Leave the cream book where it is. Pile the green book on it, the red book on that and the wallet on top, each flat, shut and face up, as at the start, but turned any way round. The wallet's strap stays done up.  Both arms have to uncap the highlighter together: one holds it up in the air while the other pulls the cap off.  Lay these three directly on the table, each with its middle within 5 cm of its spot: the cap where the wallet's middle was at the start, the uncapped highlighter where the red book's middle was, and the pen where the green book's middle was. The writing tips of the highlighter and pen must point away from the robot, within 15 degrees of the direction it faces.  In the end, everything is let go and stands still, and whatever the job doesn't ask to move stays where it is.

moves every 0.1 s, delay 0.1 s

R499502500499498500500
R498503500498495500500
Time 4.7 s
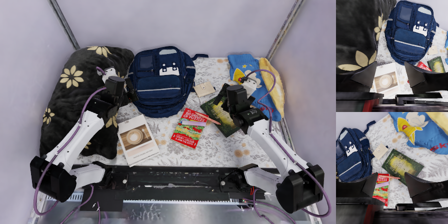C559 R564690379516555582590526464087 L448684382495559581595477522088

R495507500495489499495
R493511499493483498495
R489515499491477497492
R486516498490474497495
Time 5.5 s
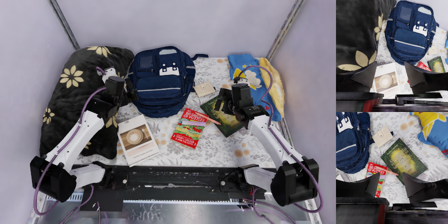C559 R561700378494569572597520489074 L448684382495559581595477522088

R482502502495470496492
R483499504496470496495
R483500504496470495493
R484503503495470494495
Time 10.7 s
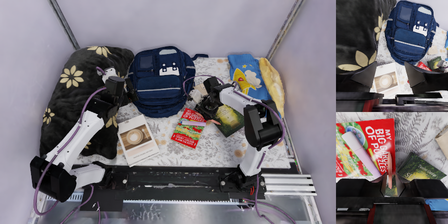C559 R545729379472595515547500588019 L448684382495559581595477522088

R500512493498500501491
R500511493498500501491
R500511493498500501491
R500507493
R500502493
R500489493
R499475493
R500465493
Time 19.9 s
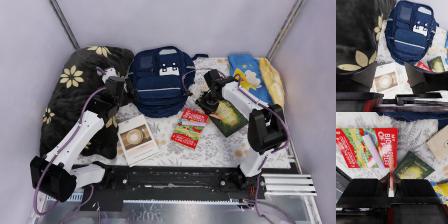C559 R543716378470594514543500590009 L448684382495559581595477522088

R501503500
R501503500
R501503500
R501503500
R501503500
R500503500
R500503500
R500503500
R506503496 L504501498499502501500
R512503492499502499491 L509501496498505502500
R525503485499505499491 L518503492496510504489
R535503476499507499491 L524504488494513506489
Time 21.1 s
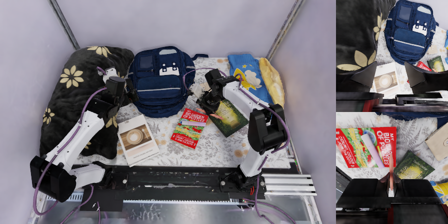C559 R544716377470595513544501590010 L449684382496559581595478521086

R536500475501507500491 L525504488493514506492
R536496477503506500491 L525501488493515507490
R535497478503505500491 L525498489494515507491
R538500476502505500491 L527497488495517508493
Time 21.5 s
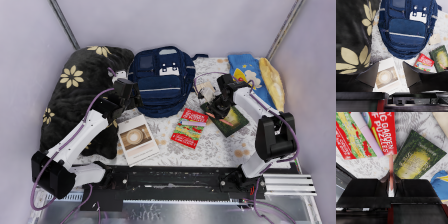C559 R556716370472595515553502585010 L457687378503564576598484510072

R540502474501506500491 L529499487494517508490
R540502472501506500491 L528499486494517509491
R539502471500505500491 L527499486494517509493
R538504469499504500491 L528500488495516509493
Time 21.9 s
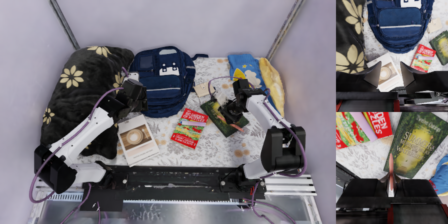C559 R569716364474594520561500579010 L466688374511569571599491494059

R538504468499504500491 L529502491495515509493
R537505467498504500491 L530503493496514508495
R536505467498504500491 L533507499496512507500
R536505467498503500491 L536510504496510505500
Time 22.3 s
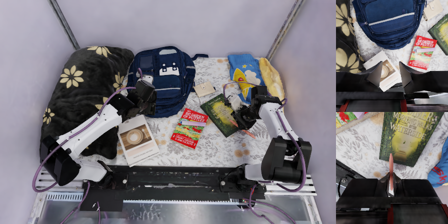C559 R582716357476594524569500572010 L475691371515574566598498480053

R535506467498503500491 L538511510496508504500
R532509467498502501491 L541513513497507502500
R529511469498502501491 L542512515498506501500
R527513470498501501491 L544510516498506499500
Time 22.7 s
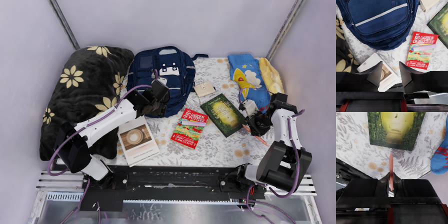C559 R595716349479594526576499565010 L485698373515579560596502473053

R517511477 L536503515500504498500
R510516481498498501491 L537503516500504497500
R505521485498497502491 L538504515500504497500
R506528484498498502491 L545507517499504497500
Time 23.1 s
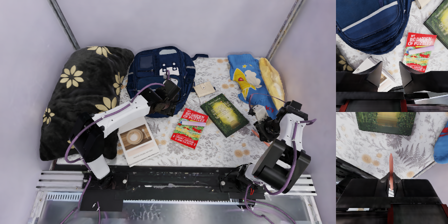C559 R603718344480594527579499562010 L495703376516581556595503469053

R506523489 L538506514499504498500
R503524494 L537508513499503498500
R500523498500497501491 L537508513499503498500
R498527498 L543508516498504498500
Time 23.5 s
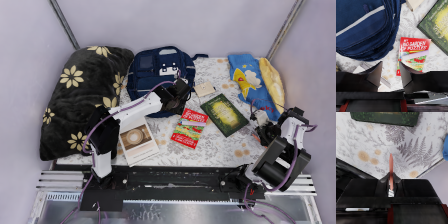C559 R605723341480594526579500561010 L506708380517583554594503465053

R497523497 L535507512498503498500
R497520498 L533511510497503500500
R497516498 L531512508496503501500
R497517498 L539512512496504501500
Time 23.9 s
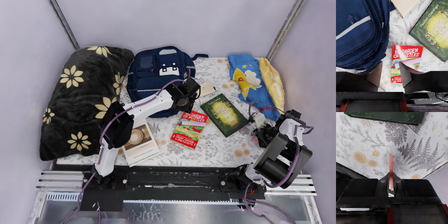C559 R606728341480594526579500562010 L517712385520583552593502462053

R496515496 L531511508496503501500
R495514496 L525517508495503502500
R495512496 L521518511495503503500
R495511496 L524515516497503501500
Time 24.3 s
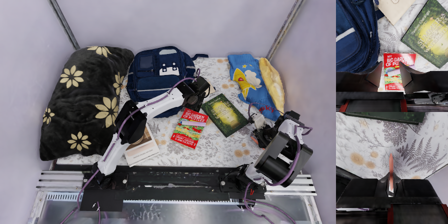C559 R606731341480594527578499562010 L529718389521585549591501459053

R494510495 L519516517497502501500
R494509495 L509517514497502503500
R494508494498499502527 L501509509497501503500
R493508494498499502527 L497502506
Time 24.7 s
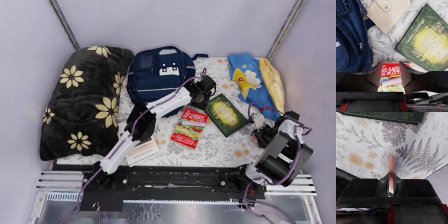C559 R606731342480594527578499562010 L536723394522585548591500458053

R494507494498499502524 L493498502
R496504497 L494496502
R499502499 L496496502
L496496502
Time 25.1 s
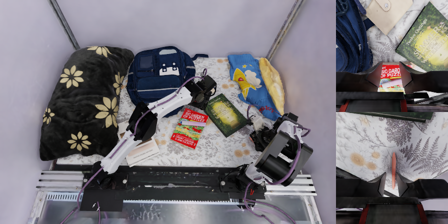C559 R605733340478594525578501562035 L535724394521586546591500458053

L497496503
R500496500 L497499502
R500493500 L498500501
R500484500 L499502500
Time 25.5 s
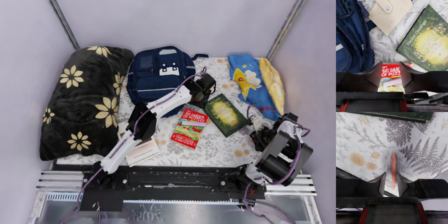C559 R605733340478594525578501563035 L534722395521586546591501458053

R500478500 L500503499
R501472501 L501502499
R503470503
R502475502
